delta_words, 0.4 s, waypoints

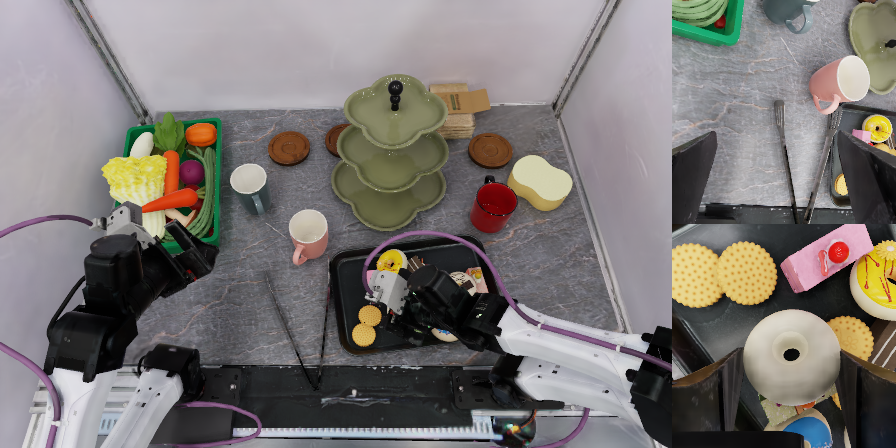R 95 891 316, -55 74 40, 36 -23 91, 67. L -288 709 347, 9 55 83, 87 -45 20, 92. Camera 940, -4 86 50, 100 5 0

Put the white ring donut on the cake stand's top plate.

R left 5 up 51 away 5 tipnear 1 tipright 1 close 16 L right 0
